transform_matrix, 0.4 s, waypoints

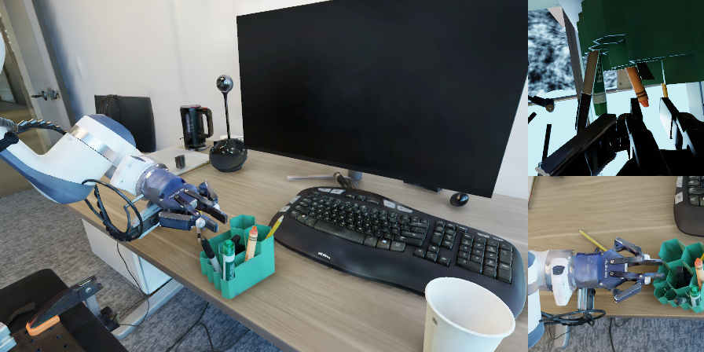R 550 40 108, 15 -95 -29, 98 11 14, 24. Camera 258 -332 388, 70 60 -38, 64 -77 -4
matrix: 0.097 0.984 0.150 0.550 0.301 0.115 -0.947 0.040 -0.949 0.137 -0.285 0.108; gripper: 0.024

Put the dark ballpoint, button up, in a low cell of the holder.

matrix: -0.097 0.965 0.245 0.548 0.418 0.263 -0.869 0.095 -0.903 0.018 -0.429 0.140
